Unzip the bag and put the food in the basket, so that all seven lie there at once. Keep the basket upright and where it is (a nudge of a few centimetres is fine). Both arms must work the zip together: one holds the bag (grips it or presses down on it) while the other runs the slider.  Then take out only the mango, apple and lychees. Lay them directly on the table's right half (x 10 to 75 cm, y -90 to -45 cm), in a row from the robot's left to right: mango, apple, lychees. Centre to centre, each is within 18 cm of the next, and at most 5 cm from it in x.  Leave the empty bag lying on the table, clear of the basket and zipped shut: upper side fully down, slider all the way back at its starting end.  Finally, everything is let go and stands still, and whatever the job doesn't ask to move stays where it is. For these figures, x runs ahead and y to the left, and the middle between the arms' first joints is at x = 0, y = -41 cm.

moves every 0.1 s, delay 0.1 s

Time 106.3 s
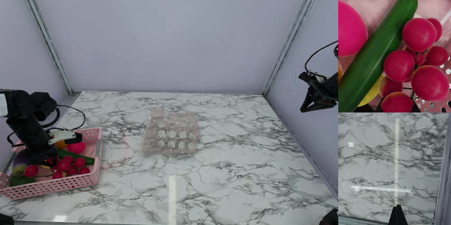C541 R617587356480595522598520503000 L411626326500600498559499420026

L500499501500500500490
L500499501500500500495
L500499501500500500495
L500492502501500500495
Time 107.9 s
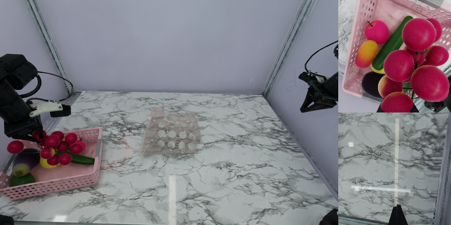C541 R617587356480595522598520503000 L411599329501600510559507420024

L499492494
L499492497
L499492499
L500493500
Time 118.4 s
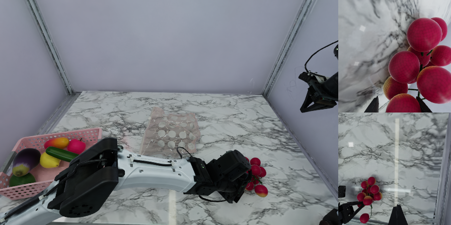C541 R617588356480595522598520503000 L574638317575562524544426551047

L500495501
L500495501
L490485498
L480474495
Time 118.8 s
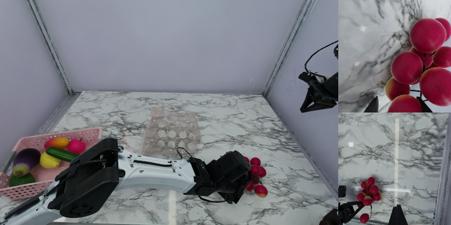C541 R617588356480595522598520503000 L574639316575562524544426551047

L471460492
L467448491
L469431491501500496500
L469420492502500494500
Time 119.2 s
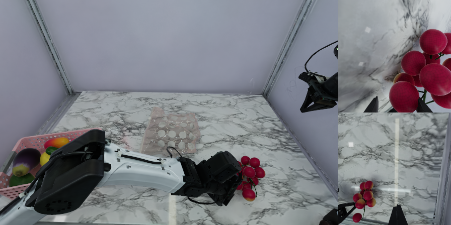C541 R617588356480595522598520503000 L563634313572565524547429552047

L479433494502500494510
L474448499501499499510
L468465503499499504507
L461480504498498510500
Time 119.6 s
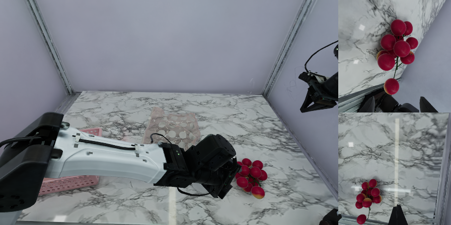C541 R617588356480595522598520503000 L558618312575561524544426551056

L455483509498497512500
L452480514498496513500
L447483520498495515500
L443487521497495517500
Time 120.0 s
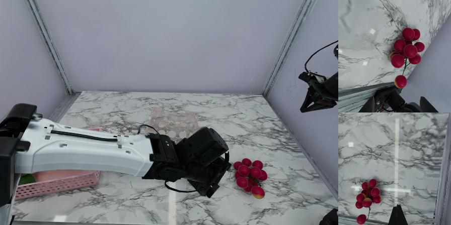C541 R617588356480595522598520503000 L547615312567570524551433554057

L442490520497496518500
L441491517497497519500
L441489516497498518500
L442487516497498518500
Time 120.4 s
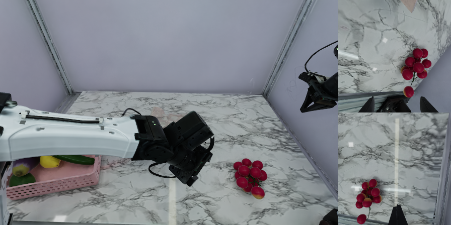C541 R617588356480595522598520503000 L532615317553582524558445560057

L443484516498498517500
L444482515498498517500
L446479515498498516500
L446477516498498516500
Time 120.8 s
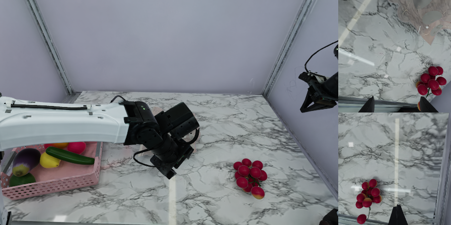C541 R617588356480595522598520503000 L517616321536591521565460564057

L445477517499497516500
L443478517499497517500
L441479516499497517500
L441478516499497517500
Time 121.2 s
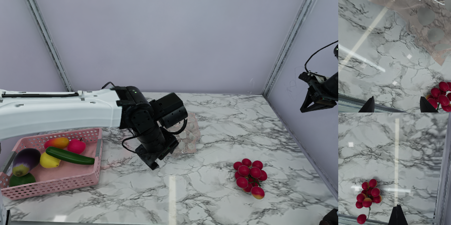C541 R617588356480595522598520503000 L502615325518597517568475569057

L440478517499498517500
L440478517500498517500
L440478516501498516500
L440479515502498516500
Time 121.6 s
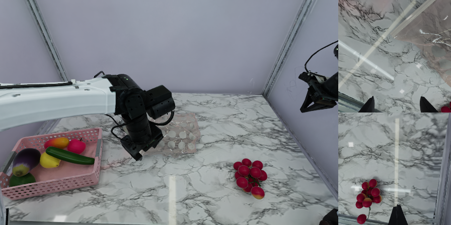C541 R617588356480595522598520503000 L489614330505599514569486571057

L440478514503498515500
L439480514503497516500
L437483514502497517500
L435486512502497519500
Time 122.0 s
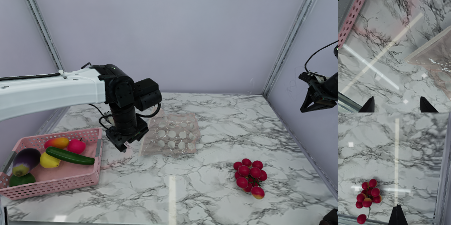C541 R617588356480595522598520503000 L476611335494599516567492574057

L433489511501497520500
L433489510501497520500
L434487510501497520500
L434487510502496521500
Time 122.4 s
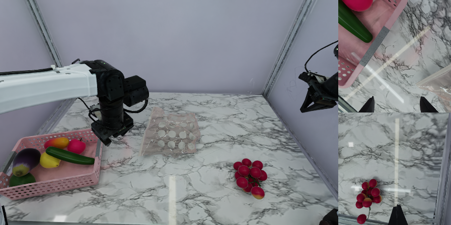C541 R617588356480595522598520503000 L461610339479597516563501577057

L434487509501496522500
L435487508501496523500
L435490508501496522500
L435493508501496522500
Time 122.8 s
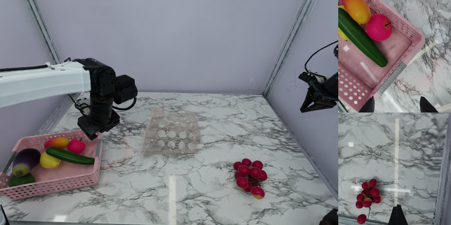C541 R617588356480595522598520503000 L445609344462591516557509582057

L440495507501496521500
L442497508495499518500
L447500508490501515500
L450504507486502513500
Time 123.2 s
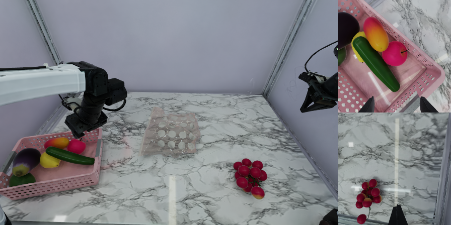C541 R617588356480595522598520503000 L430611348450586512551518584057

L462505503487503512500
L469506500488504510500
L474504499491504508500
L473503499492503507500
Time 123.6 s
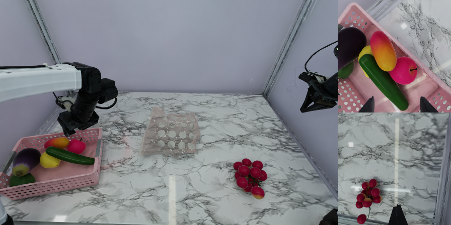C541 R617588356480595522598520503000 L423614349447584505551527581057

L473505500492502507500
L475504501493502507500
L479505500494502507500
L480504499494502506500
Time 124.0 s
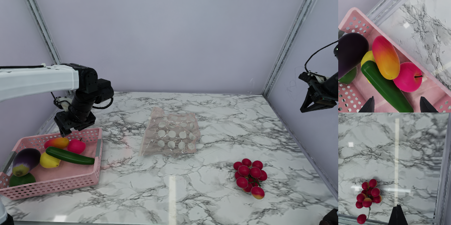C541 R617588356480595522598520503000 L419615350446584502551531580057

L480504499494502506500
L479504500495501506500
L481503499495501506500
L484502498495501506500
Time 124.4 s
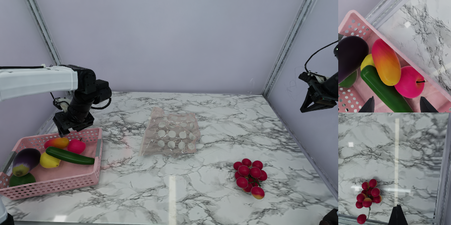C541 R617588356480595522598520503000 L417617351446584501551532579057

L486499497496501506500
L487499497496501506500
L487498497497501506500
L487498497497501506500
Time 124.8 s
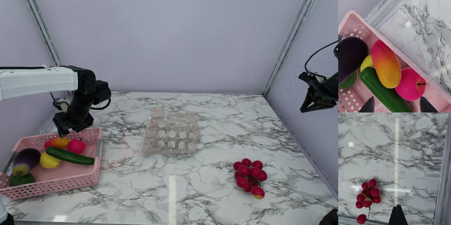C541 R617588356480595522598520503000 L416617351445584501552533579057

L488498496497501505500
L491498496497500504500
L495499496497500503500
L498499496
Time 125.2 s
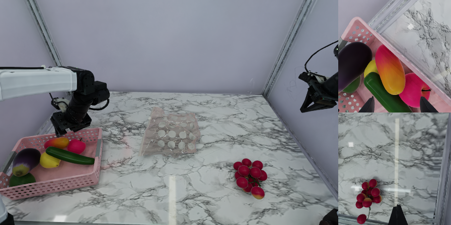C541 R617588356480595522598520503000 L413617351442581500551537578057

L500499497
L501498498
hold
L502499500
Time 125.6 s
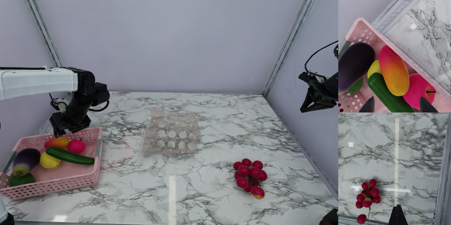C541 R617588356480595522598520503000 L413617350441580498550539577057

L502499501
L502499502
L501499501
L501499501
L501499502
L501499501
L501499501
L501499501
L501499501
L501499501
L501499501
L501499501
L494507499500501500500
L488515497499502502500
L483522496499503502500
L479524496499503503500
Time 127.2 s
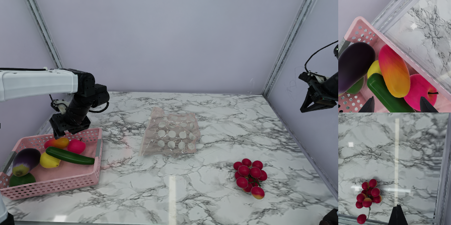C541 R617588356480595522598520503000 L411621348440580496550542576057

L484515501502503502500
L486510504504503501500
L488508505504502501500
L487509503503502501500
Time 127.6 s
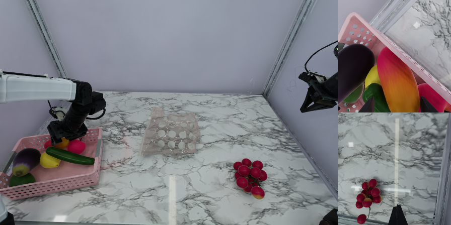C541 R617588356480595522598520503000 L407626348439579496551542575057

L489507502
L490507501
L491506501
L491507500
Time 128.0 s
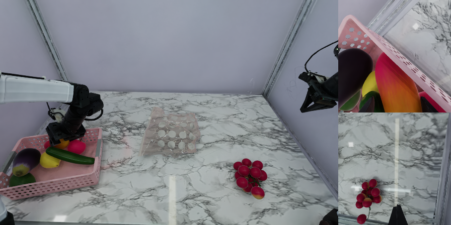C541 R617588356480595522598520503000 L405628348439579497551542575057

L490508499
L490510500
L491510500
L493509500
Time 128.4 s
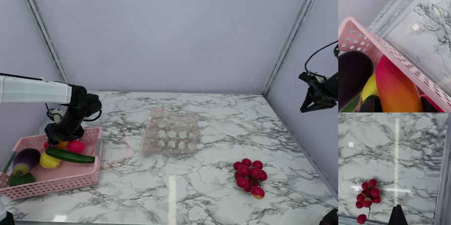C541 R617588356480595522598520503000 L404628348439579498551542575057

L495508500
L497507500
L497507500
L497507500
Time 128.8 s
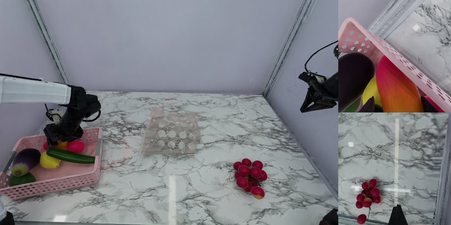C541 R617588356480595522598520503000 L403629348438578498551543575057

L498506501
L499506501
L501505500
L501504500
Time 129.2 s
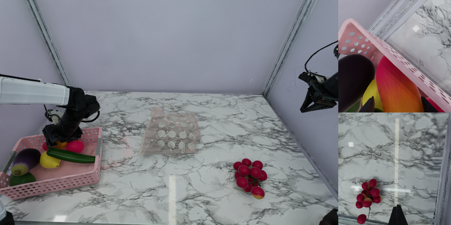C541 R617588356480595522598520503000 L402629348438578499551542575057

L501504500499500499495
L501504500499499499495
L501504499499499499490
L501504498499499499490
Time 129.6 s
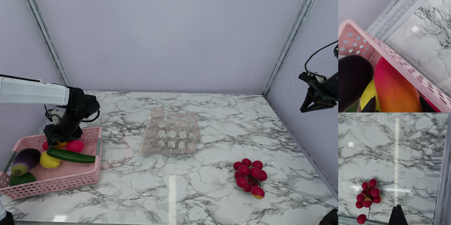C541 R617588356480595522598520503000 L402630349438579500552541575050

L501504498499499499490
L501503496498500500490
L501502495497500500490
L501501496497500500490
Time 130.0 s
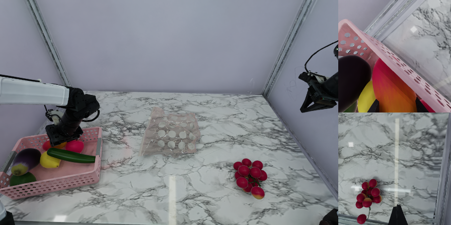C541 R617588356480595522598520503000 L402630349439579500552540576040

L501501496498500500495
L501501496498500500495
L502493496498500500495
L503486496498500500505
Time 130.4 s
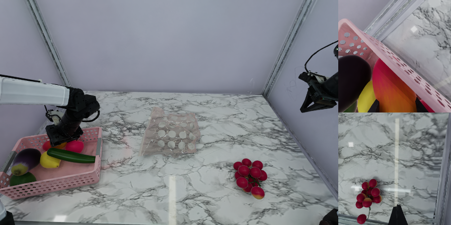C541 R617588356480595522598520503000 L402630349439579500552540576040

L505475497
L507464500
L509452503504500500500
L511445505506500501500
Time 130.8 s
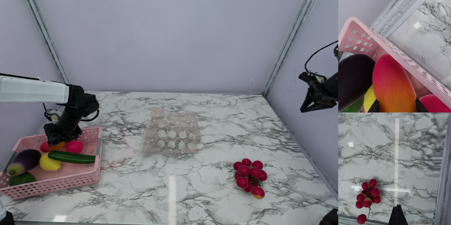C541 R617588356480595522598520503000 L402627347439579495551544574040

L511441503507500501500
L511437503508500501500
L507449501508500501500
L503462500507500501500
